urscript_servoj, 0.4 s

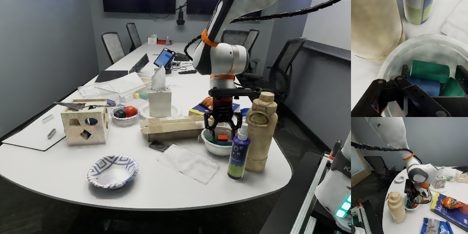R joints 19 23 -30 -136 31 125 9, 376 -35 61, -36 32 -87, 72 69 -4, 68. Camera 71 567 467, 60 -66 -44, -73 -68 3
servoj([0.3274, 0.4022, -0.5224, -2.3660, 0.5452, 2.1818, 0.1509])
rq_move(54)

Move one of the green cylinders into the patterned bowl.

servoj([0.3188, 0.4185, -0.5151, -2.3561, 0.5573, 2.1845, 0.1359])
